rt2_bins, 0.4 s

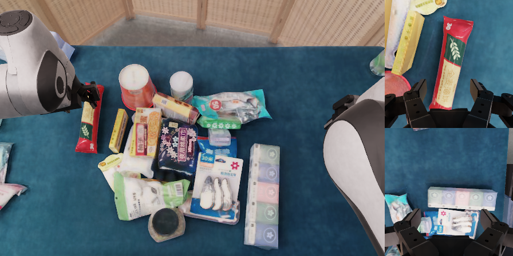R 333 -251 312, -1 2 -100, -100 1 1, 85. L 474 333 123, -1 1 -100, -26 97 1, 62. Camera 158 5 844, 35 2 -93, 7 -100 0

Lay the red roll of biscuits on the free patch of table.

0 128 128 128 128 128 128 0 130 129 116 129 127 109 69
